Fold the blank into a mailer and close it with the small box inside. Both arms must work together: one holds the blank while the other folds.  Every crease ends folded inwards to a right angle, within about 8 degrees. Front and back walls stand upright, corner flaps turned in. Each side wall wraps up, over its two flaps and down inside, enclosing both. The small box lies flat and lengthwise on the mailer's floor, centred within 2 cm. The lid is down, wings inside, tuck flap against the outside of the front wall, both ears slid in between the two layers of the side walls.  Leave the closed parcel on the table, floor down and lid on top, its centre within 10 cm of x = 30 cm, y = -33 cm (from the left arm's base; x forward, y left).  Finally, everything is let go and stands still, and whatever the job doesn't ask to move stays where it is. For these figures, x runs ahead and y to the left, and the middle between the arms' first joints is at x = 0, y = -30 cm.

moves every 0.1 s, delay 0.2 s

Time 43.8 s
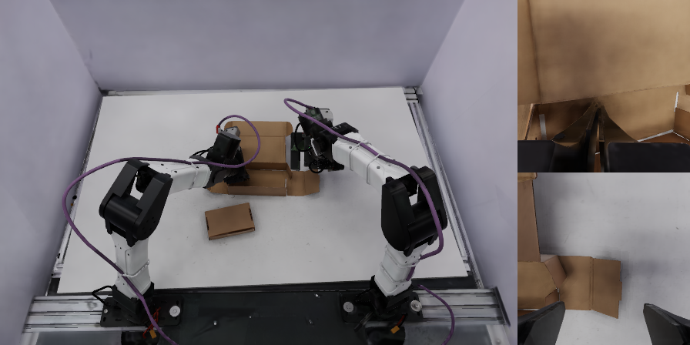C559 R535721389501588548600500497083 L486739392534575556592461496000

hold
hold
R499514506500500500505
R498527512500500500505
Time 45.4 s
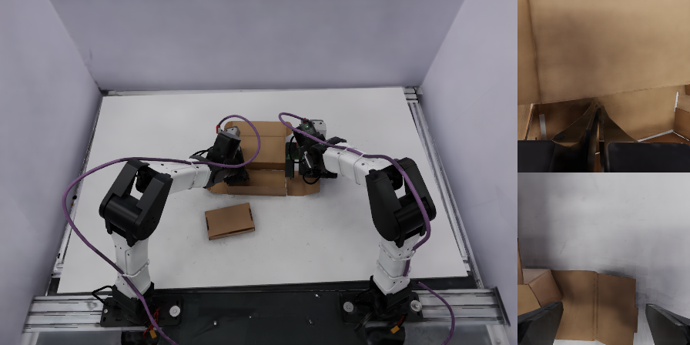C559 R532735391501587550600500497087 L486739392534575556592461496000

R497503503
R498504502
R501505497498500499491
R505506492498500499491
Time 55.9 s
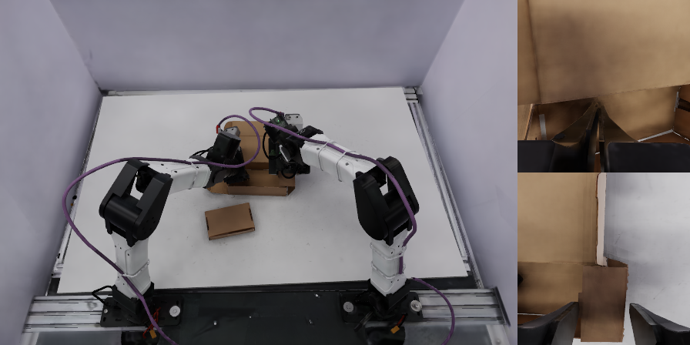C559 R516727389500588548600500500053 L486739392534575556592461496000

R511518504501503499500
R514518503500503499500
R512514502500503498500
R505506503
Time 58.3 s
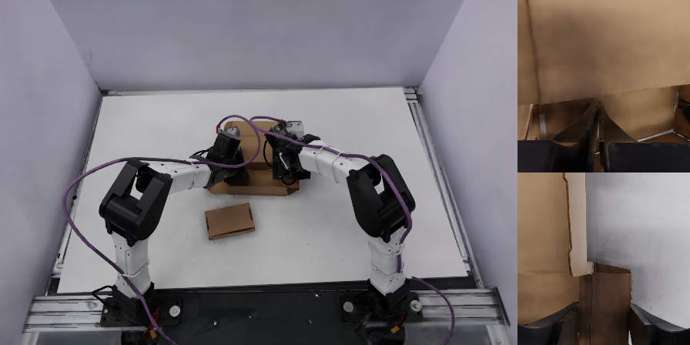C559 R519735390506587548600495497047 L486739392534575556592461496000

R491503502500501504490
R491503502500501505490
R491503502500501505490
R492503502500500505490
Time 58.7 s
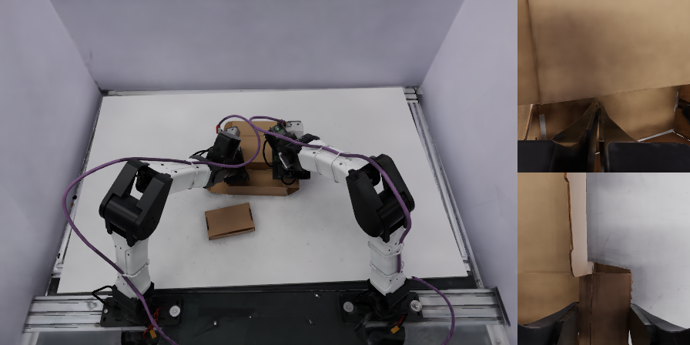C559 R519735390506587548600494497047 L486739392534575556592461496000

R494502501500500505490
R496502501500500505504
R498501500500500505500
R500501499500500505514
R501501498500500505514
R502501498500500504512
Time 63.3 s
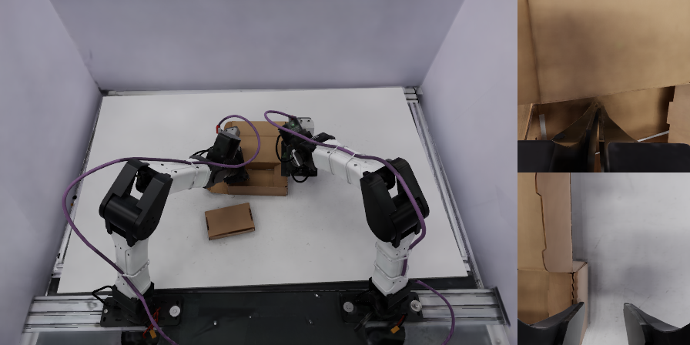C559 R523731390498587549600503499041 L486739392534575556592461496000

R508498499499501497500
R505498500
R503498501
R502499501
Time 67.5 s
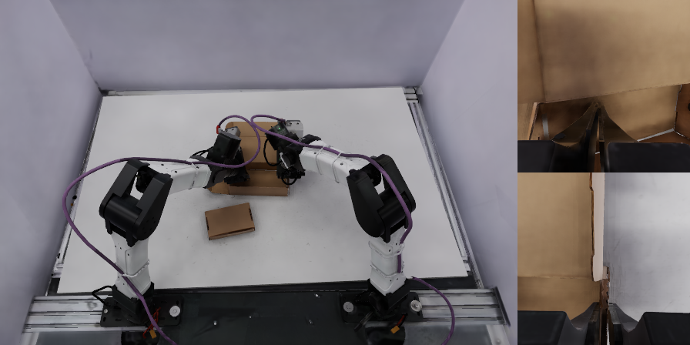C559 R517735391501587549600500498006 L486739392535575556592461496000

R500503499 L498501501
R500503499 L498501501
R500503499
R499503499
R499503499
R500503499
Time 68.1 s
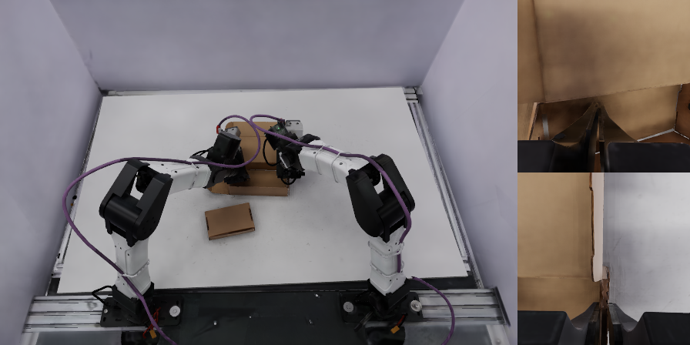C559 R517735391502587549600500498006 L486739392535575556592461496000

R499503499
R499503499
R500503499
R499503499
R499503499
R499503499 L499482498
R500503499 L499463497
R499503499 L499445496
R499503499 L501428497
R499503499 L507429507507500495514
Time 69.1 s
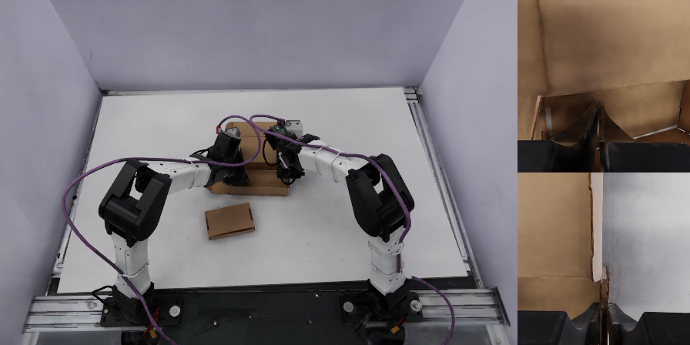C559 R517735391502587549600499497006 L484739390532579552593464497000

R499503499 L509432514511500494505
R499503499 L507442514511500496505
R499503499 L495452514508500503500
R499503499 L486452516508500508506
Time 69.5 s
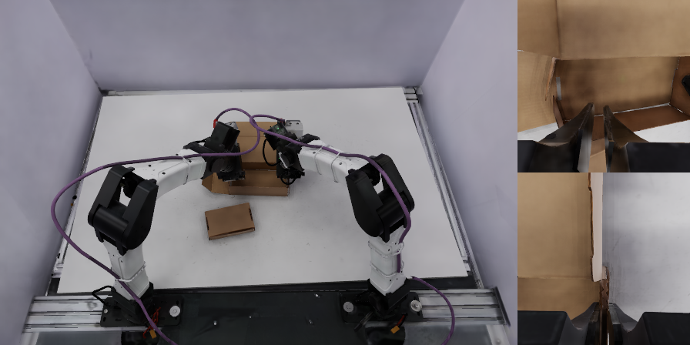C559 R517735391502587549600499497006 L482730387528583548595468499005

R499503499 L477453518508501512508
R499503499 L470458517507501516507
R499503499 L463464516506500517517
R499503499 L462469516506500516515
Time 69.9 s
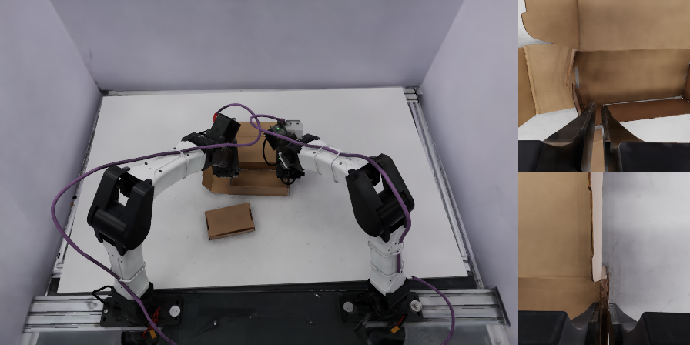C559 R517735391502587549600499497006 L476725386518588545598482497007

R499503499 L473475515507500510510
R499503499 L478480516508500505521
R499503499 L484481518509499501520
R499503499 L491481519510499498514
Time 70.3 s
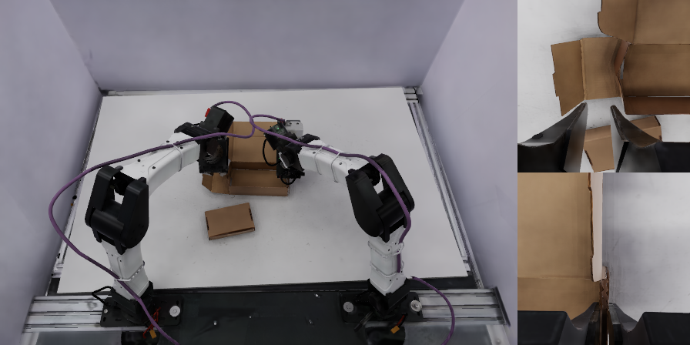C559 R517735391502587549600499497006 L464722386502591541600500495026

R499503499 L492482518511499496521
R499503499 L494483517511499495520
R499503499 L495482518512499494514
R499503499 L501475522514499493500
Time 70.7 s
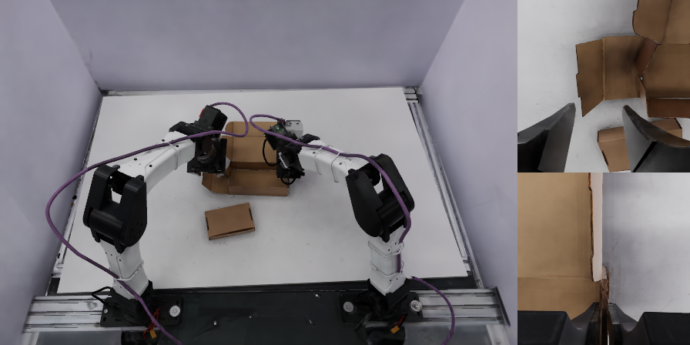C559 R517735391502587549600499497006 L458724385497592539600505494055

R499503499 L504472524515499492521
R499503499 L506471524516499491521
R499503499 L504472524515499491514
R499503499 L503473523515499491500
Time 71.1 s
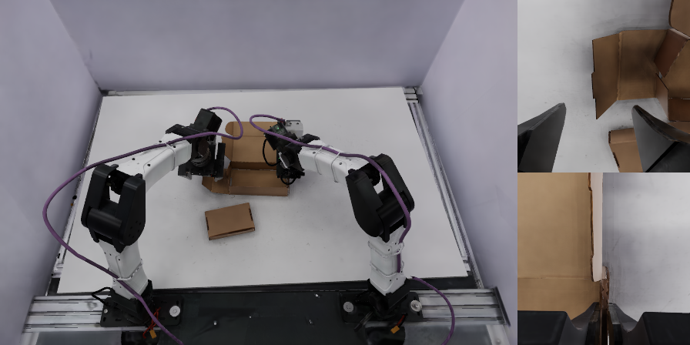C559 R517735391502587549600499497006 L454726385495593537600507494076

R499503499 L504473524515499491500
R499503499 L508473523515499491500
R499503499 L512471523515499490500
R499503499 L514471523515500490500
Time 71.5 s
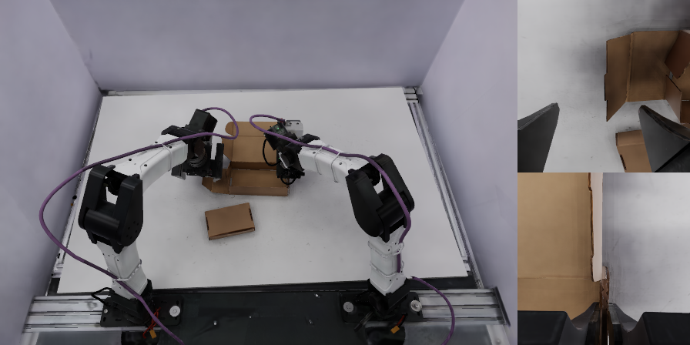C559 R517735391502587549600499497006 L451727385494593537600508495083

R499503499 L514471523515500490500
R499503499 L513471522515499490500
R499503499 L513471522515499490500
R499503499 L512472521514499491500
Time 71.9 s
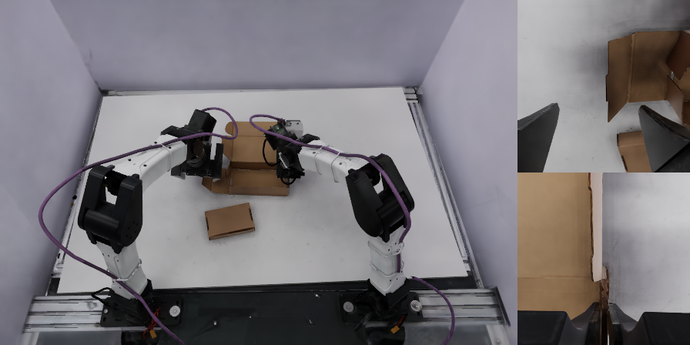C559 R517735391502587549600499497006 L451727385495593538600508494083

R499503499 L510480518511499493500
R499503499 L507491513506499496500
R499503499 L505499508503499498500
R499503499 L502501505
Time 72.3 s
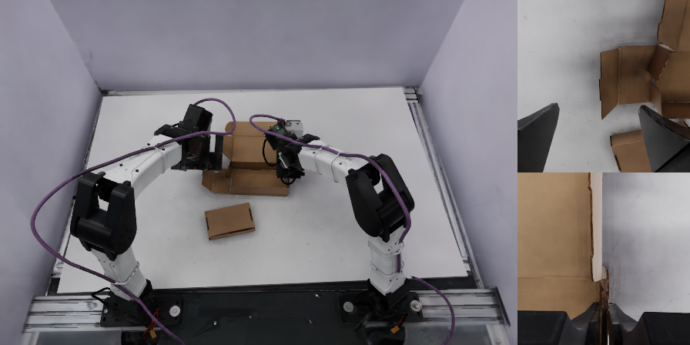C559 R517735391502587549600499497006 L453720389501588547600502495083

R499503499 L501502503
R499503499 L500502501
R499503499 L500503501
R499503499 L500503500
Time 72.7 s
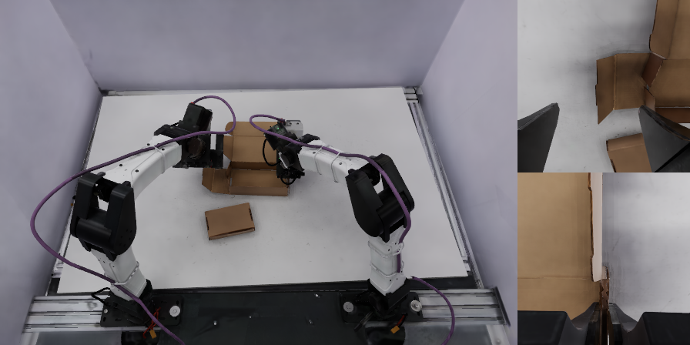C559 R517735391502587549600499497006 L454719390502587550600500495083

R499503499 L500503500
R499503499 L500503500
R499503499 L500502500
R499503499
R499503499
R499503499
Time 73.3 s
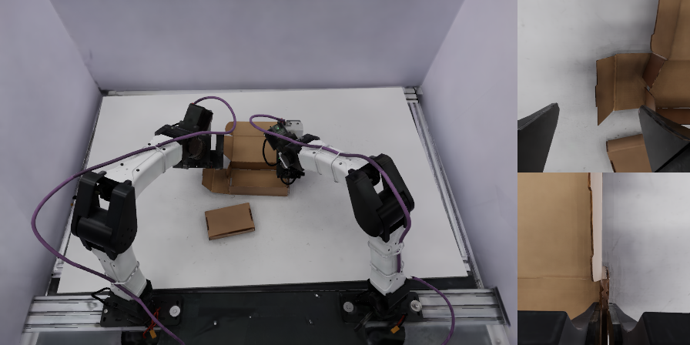C559 R517735391502587549600499496006 L454720390502587549600500495083

R499503499
R499503499
R499503499
R499503499 L500511507499500500505
R499503499 L501520516499501500505
R499503499 L502531515
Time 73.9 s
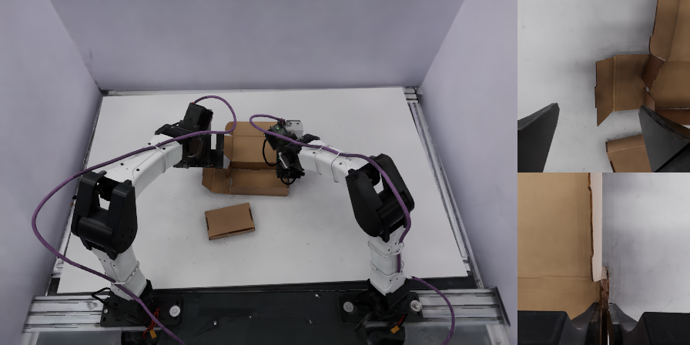C559 R517735391502587549600499496006 L455720391502587549600500495084

R499503499 L501535511
R499503499 L502532506
R499503499 L502533502
R499503499 L502526501
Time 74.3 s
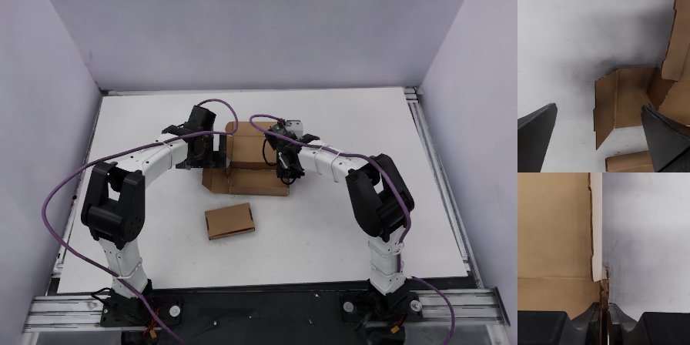C559 R517735391502587549600499496006 L455728394501588547600501497087

R499503499 L502519501
R499503499 L507510501
R499503499 L511506500
R499503499 L515507498
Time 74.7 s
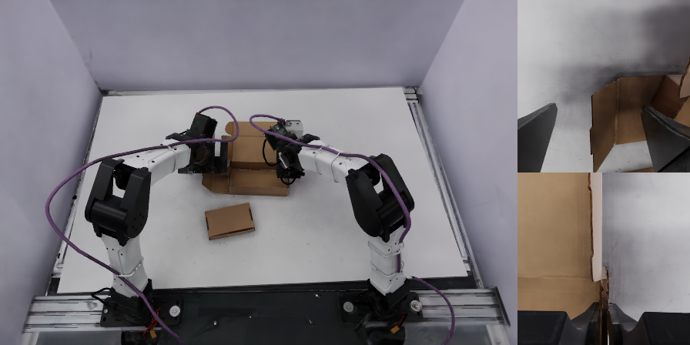C559 R517735391502587549600499496006 L455734395501588548600500497087

R499503499 L519506497
R499503499 L517504497
R499503499 L512501500
R499503499 L505499501
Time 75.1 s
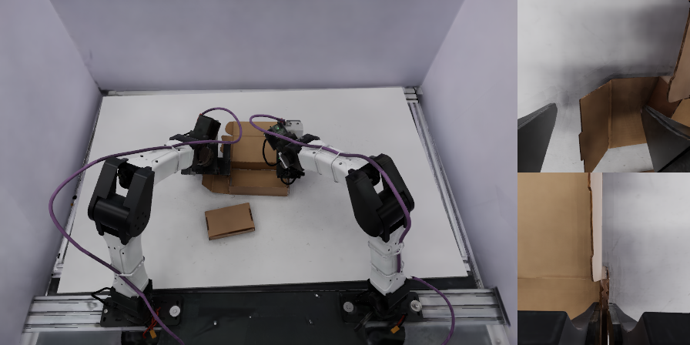C559 R517735391502587549600499496006 L458736394502588548600500495087

R499503499 L502499502
R499503499 L501495500502499501481
R499503499 L500491498502499501481
R499503499 L500487497501500501466
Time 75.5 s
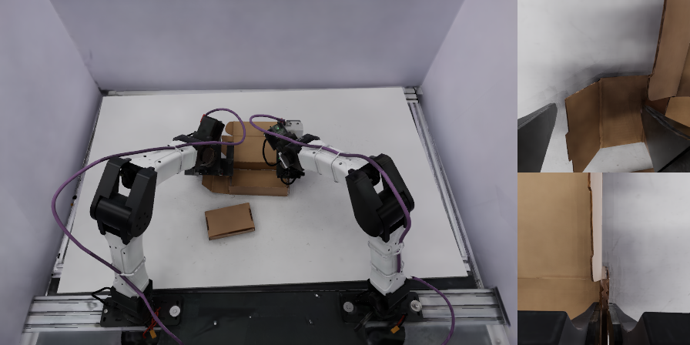C559 R517735391502587549600499496006 L459736394503588547600500495085

R499503499 L500483495501500500479
R499503499 L499479493501500500466
R499503499 L499476492502500500479
R499503499 L500473494503501500467
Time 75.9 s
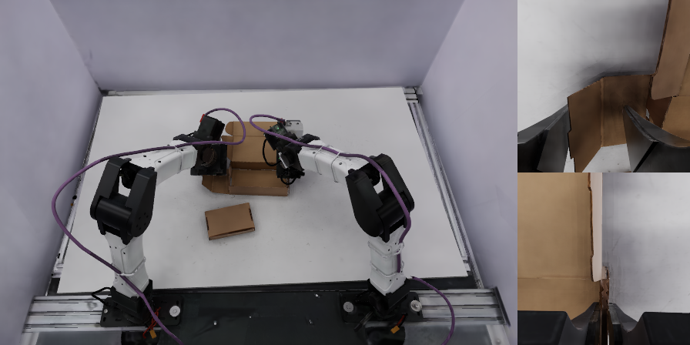C559 R517735391502587549600499496006 L459736393502588547600500496046

R499503499 L501473496503501499480
R499503499 L502478497503501499487
R499503499 L502483497
R499503499 L502486497502501500491
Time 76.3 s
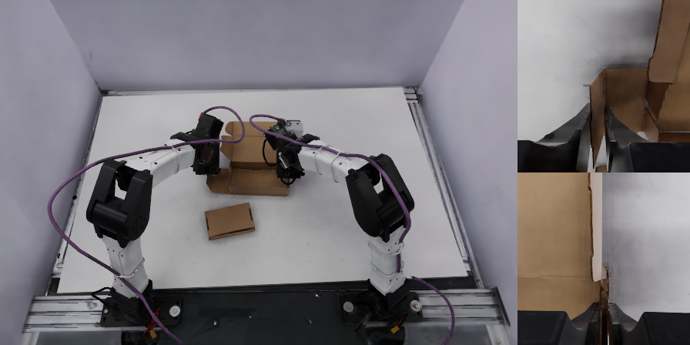C559 R517735391502587549600499496006 L459732393502588547600500496010

R499503499 L502487497502501500490
R499503499 L502487497
R501503498 L500487497
R501503498 L500488498
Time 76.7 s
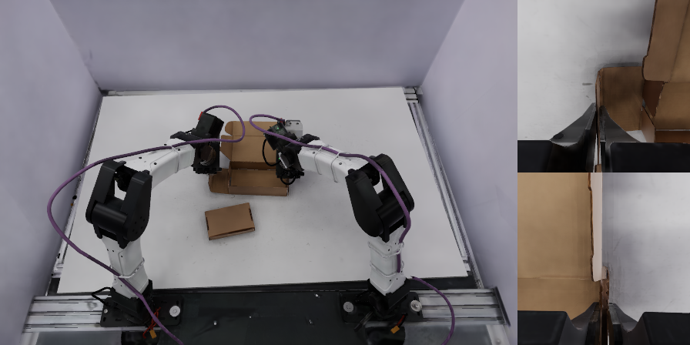C559 R517735391502587549600500497006 L459732392502588547600500496001

R501503498 L500491498
R501503498 L498497498
R501503498 L497501499
R501503498 L497502499
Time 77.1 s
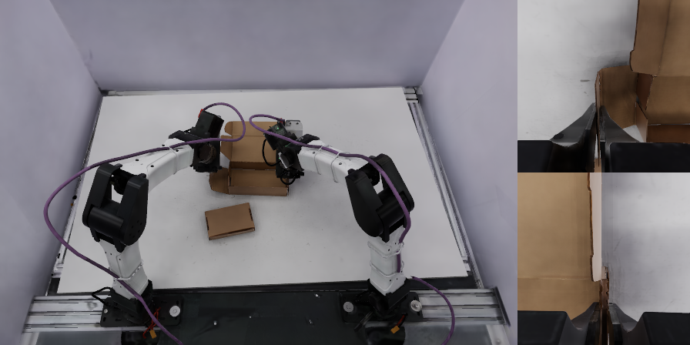C559 R516735391502587549600500497006 L460728392503587549600499496001

R501503498 L497502499
R501503498 L497502499
R501503498 L497502499
R501503498 L497502499
R501503498 L497502499
R501503498 L497502499
R501503498 L498502499
R501503498 L498502499
R501503498 L498502499
R501503498 L498502499
R502503498 L499502498
R502503498 L500502498
R502503498 L500502498
R502503498 L499502499
R502503498 L499502499
R502503498 L499502499
R502503498 L500502499
R502503498 L500502499
R502503498
R502503498 L500502499
R502503498
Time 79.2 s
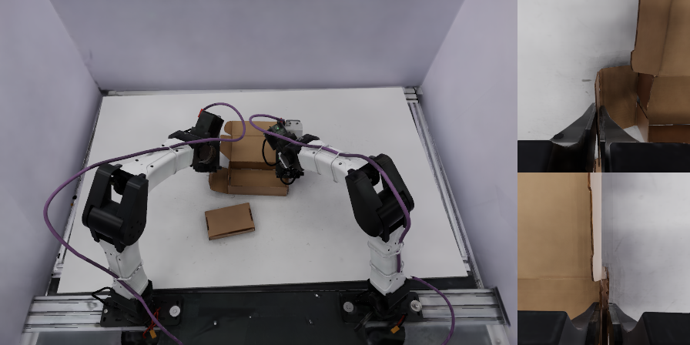C559 R516735391501587550600500497006 L459728392502587549600500495001

R502503498
R502503498
R502503498
R502503498 L503493498
R502503498 L506484498499499500500
R502503498 L512478498
R502503498 L518471499
R503503498 L522475498
R504503498 L522481498
R505503498499500497495 L520486499
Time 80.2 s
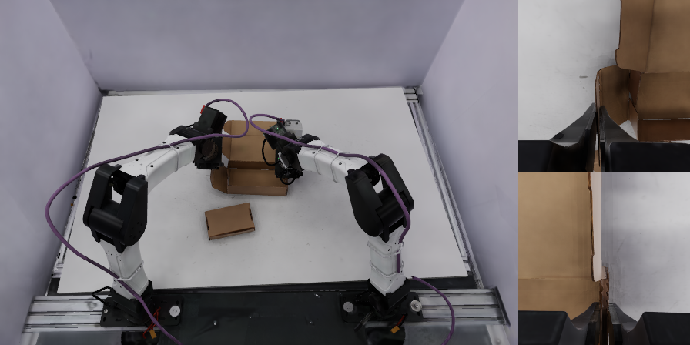C559 R515735391500587550600502497006 L462723392502587549600501495001

R506503497499500497495 L516492500
R507503497499500496495 L516494500
R508503497499500496495 L516495500
R508503497499500496495 L519495501500499497500
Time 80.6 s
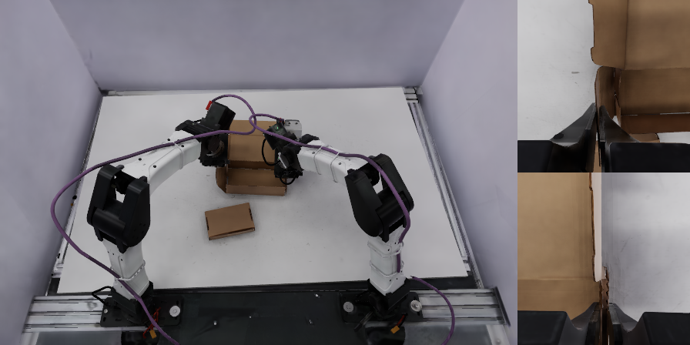C559 R515735391499587550600503497006 L465719391500587549600502495001

R508503497499500496495 L520495500500499496500
R508503497499500496495 L521495500500499496500
R508503497499500496495 L522496500499499496500
R508503497499500496495 L521496501499499496500
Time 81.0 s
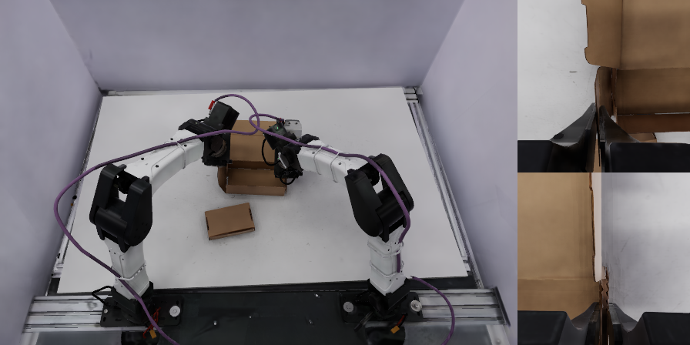C559 R515735391499587550600503497006 L467719391499587549600504496001

R508503497499500496495 L518497501499499496500
R508503497499500496495 L515497501500499495500
R507503497499500496495 L514497501500499495500
R507503497499500496495 L514497501500499495500
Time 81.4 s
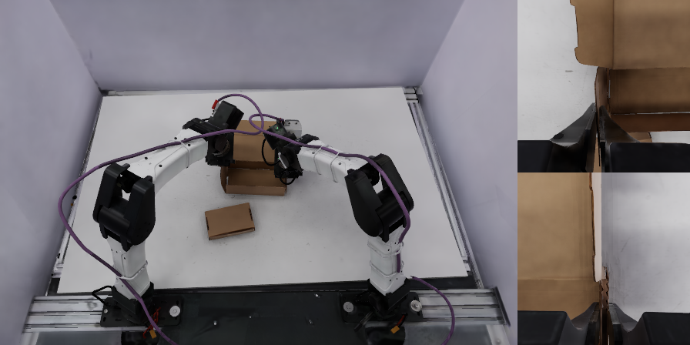C559 R515735391499587550600503497006 L469719391498587549600504496001

R507503497499500496495 L514497501500499495500
R507502498499500497495 L513497501500499495500
R506502498499500497495 L511498501500500496500
R506502498499500497495 L508498501500500496500
R505502498499500497495 L505498502500500497500
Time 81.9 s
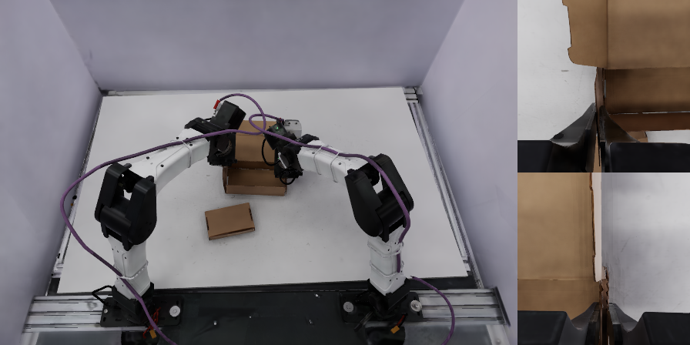C559 R515735391499587550600503497006 L470718391499587549600504496001

R505502498 L504498502
R505502498499500497495 L503498502
R505502498 L502498502
R505502498 L501498502
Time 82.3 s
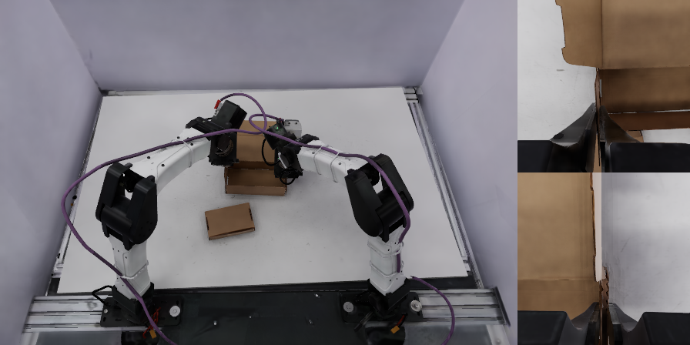C559 R515735391499587550600503497006 L472718391500588548600502497001

R505502498 L501498502
R505502498 L501498502
R504502498 L500498502
R505502498 L500499502
R504502498 L500499502
R505502498 L500499502
R504502498 L500499502
R505502498 L500499502
R505502498 L500499502
R505502498 L500499502
R504502498 L500499502
R504502498 L500502502
R504502498 L500505502
R505502498 L500507502
R505502498 L500510502
R505502498 L500510501
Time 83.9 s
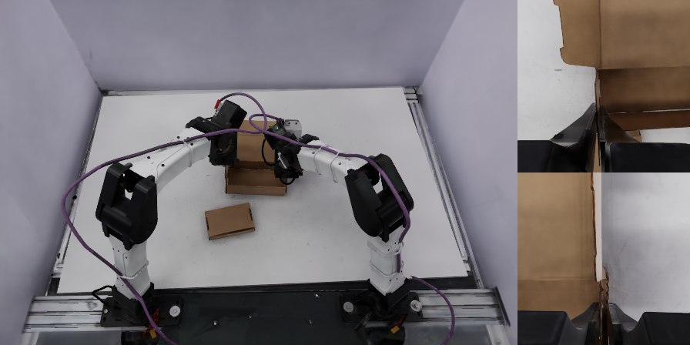C559 R515735391499587550600503497006 L472718391501588548600501496001

R504502498 L500510501
R504502497 L499509500
R503502497 L499509500
R503502497 L499509500500500500517
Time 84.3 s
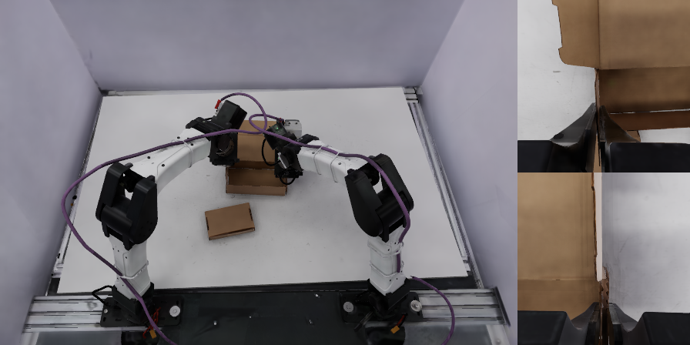C559 R515735391500587550600502497006 L472718391502587549600500496001

R503502497 L499509500500500500517
R503502497 L498508499500499501515
R503502497 L496507497
R502502497 L495506496498499502500
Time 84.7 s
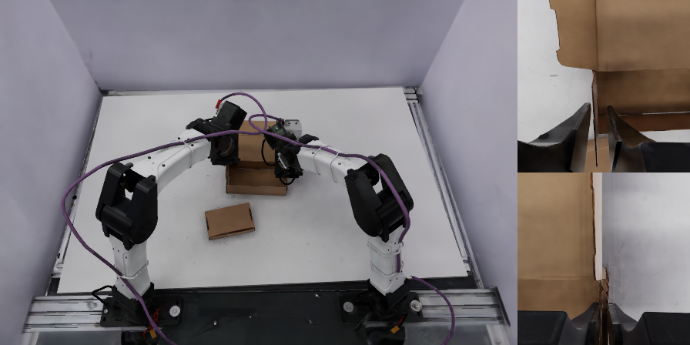C559 R515735391501586550600501497006 L473719392503586550600499496016

R502502497 L495504496
R502502497 L496504497
R502502497 L496502498
R502502497 L497500499
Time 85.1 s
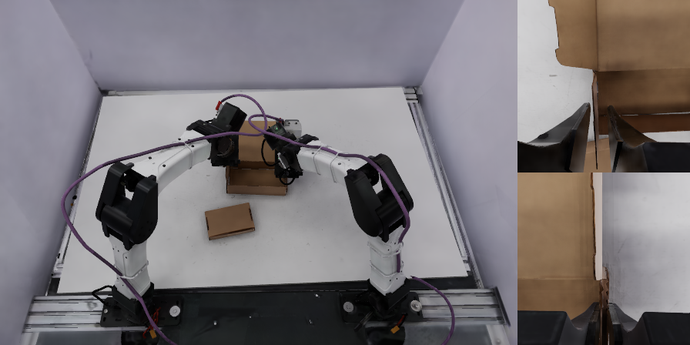C559 R515735391501586550600501497006 L473720392503587550600499496017

R502502497 L496488498
R502502497 L496475497
R502502497 L496462497
R502502497 L497450500
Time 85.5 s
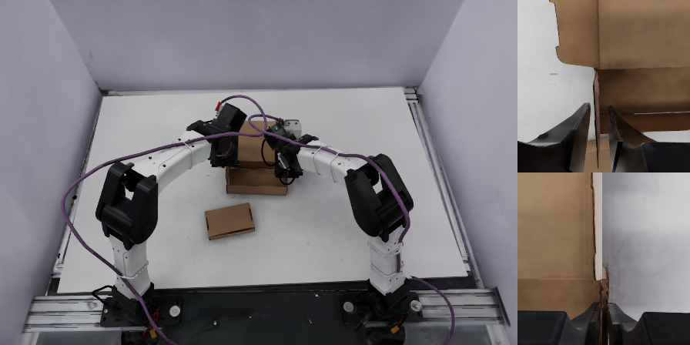C559 R515735391501586550600501497006 L472721391502588548600500496017

R502502497 L497460500
R502502497 L496473497
R502502497 L495484496
R502502497 L496485497
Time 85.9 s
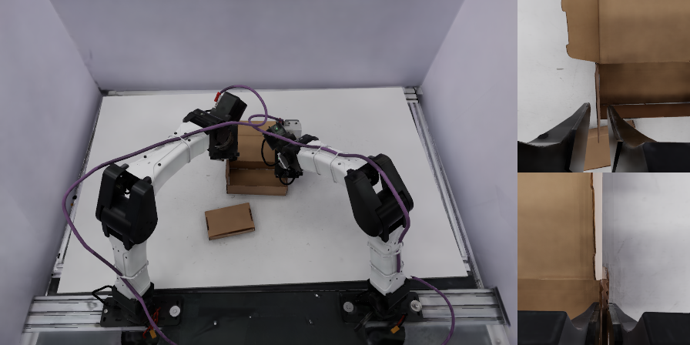C559 R515735391501586550600501497006 L473712392502588548600500496017

R502502497 L486485500502500500510
R502502497 L478485502503500499510
R502502497 L472486502503500499507
R502502497 L477489502
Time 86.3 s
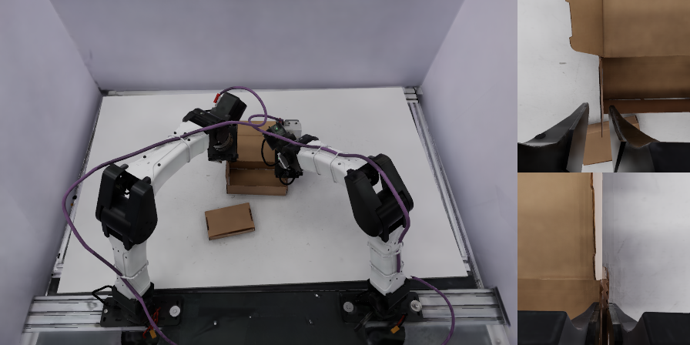C559 R515735391501586550600501497006 L471712390501589546600501496023

R502502497 L483493502502501498509
R502502497 L489495502502503498509
R502502497 L491497500502503497507
R502502497 L492494501502503497500
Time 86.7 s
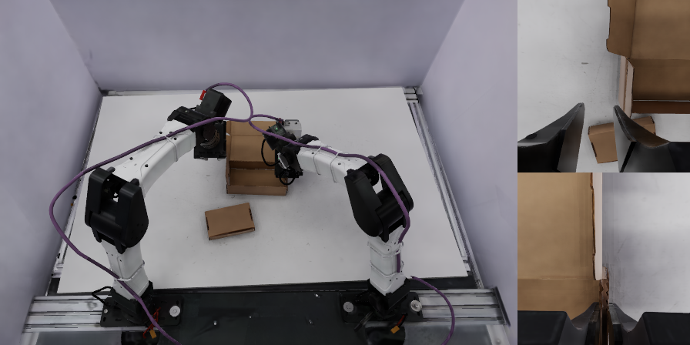C559 R515735391501586550600501497006 L463710391498588547600503499032

R502502497 L492492504503502496500
R502502497 L493492504503502497500
R502502497 L494494503503502497500
R502502497 L494494502503503497500
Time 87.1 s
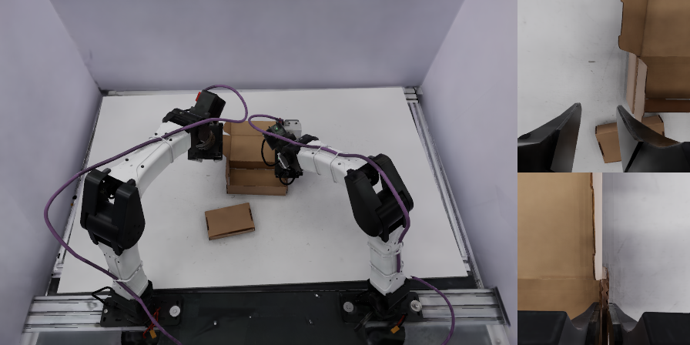C559 R515735391501586550600501497006 L460710390498588547600503498036

R502502497 L496494502503503497500
R502502497 L499493502503502497500
R501502497 L502492502503502496500
R502502497 L503493502502502496500
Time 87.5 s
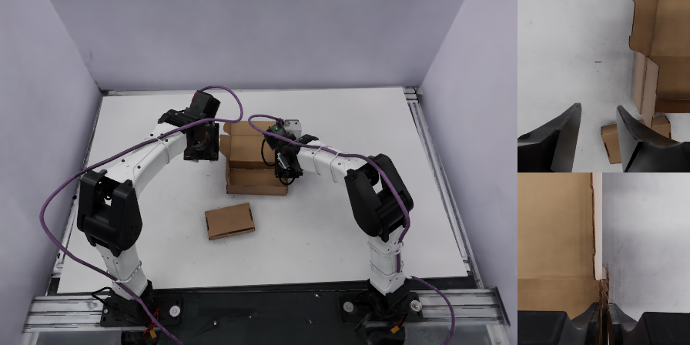C559 R515735391501586550600500497006 L457711390498588547600503497036

R502502497 L503493502502502497500
R502502497 L502493502502502497500
R501502497 L502493502502502497500
R501502497 L501494502502501498500
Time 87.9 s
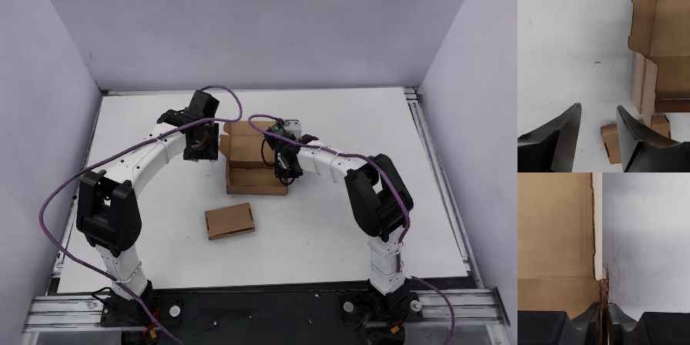C559 R515735391501586550600500497006 L457710390500588547600502497036

R502502497 L501498501
R502502497
R502502497 L500503499
R501502497 L500503499
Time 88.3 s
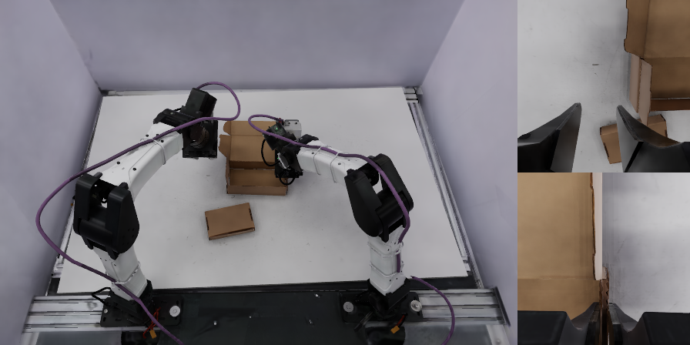C559 R515735391501586550600500497006 L457708391502587549600500496036

R502502497
R502502497 L500502500
R502502497
R502502497
R502502497
R502502497
R501502497
R502502497
R502502497
R501502497
R501502497 L499515500500499500516
R502502497 L498529500500498500516
R502502497 L499530500500498500513
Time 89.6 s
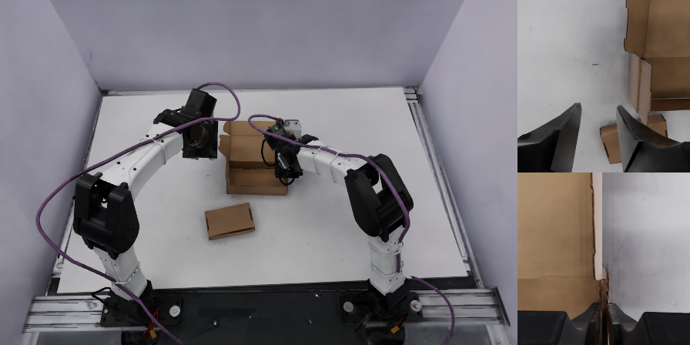C559 R516735391501586550600500497006 L458709391502587549600500496038

R501502497 L501519503
R501502497 L511506508503499499500
R501502497 L518504508503499499500
R501502497 L524507505
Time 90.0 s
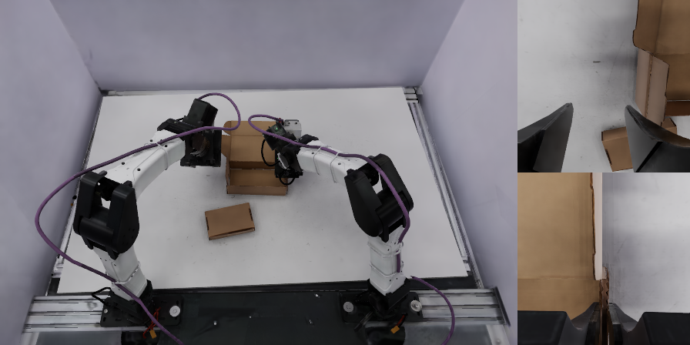C559 R516735391501586550600500497006 L457716389502588547600501496053

R502502497 L532506504
R502502497 L535506505502498500500
R501502497 L533507507503497499500
R501502497 L526514506503496500500
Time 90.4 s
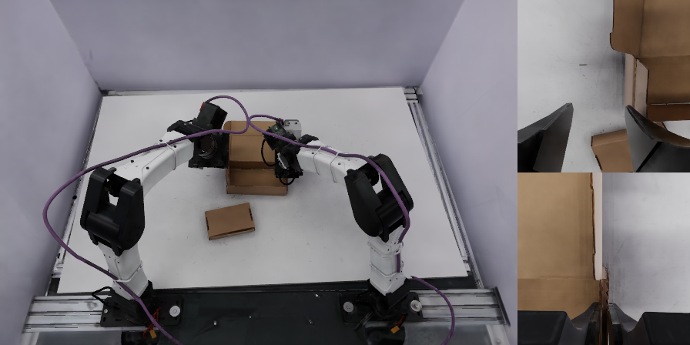C559 R516735391501586550600500497006 L463719389502588547600501494053

R501502497 L522519506503496500500
R501502497 L515522507503496500500
R501502497 L509524506503496500500
R501502497 L499526505502496500500
